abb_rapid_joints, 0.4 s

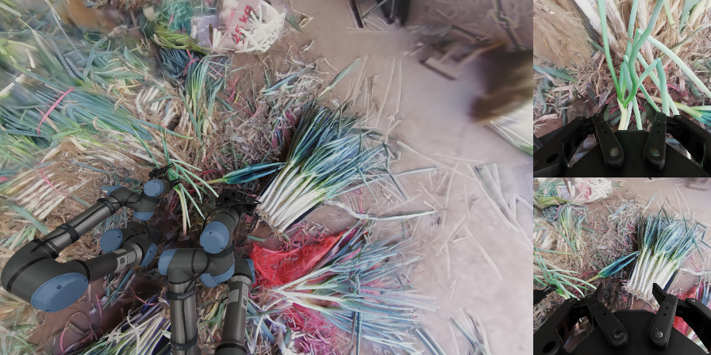R joints -72 -54 -111 -75 82 15, 378 -318 621, 51 2 -86, 2 -100 -1, 88. L joints -98 -83 -140 -39 105 -49, 356 152 268, 17 23 -96, 67 -74 -6, 70. Camera 309 -455 1489, 20 7 -98, 29 -96 -1
T_ROB_R: MoveAbsJ [-71.7,-53.7,-111.0,-75.5,82.0,14.8], vmax, fine, tool0;
T_ROB_R: g_MoveTo 87.6;
T_ROB_L: MoveAbsJ [-97.6,-82.6,-140.2,-39.1,104.9,-49.0], vmax, fine, tool0;
T_ROB_L: g_MoveTo 69.9;

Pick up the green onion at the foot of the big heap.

T_ROB_L: MoveAbsJ [-96.6,-85.5,-141.5,-34.7,104.8,-48.1], vmax, fine, tool0;
T_ROB_L: g_MoveTo 70.4;
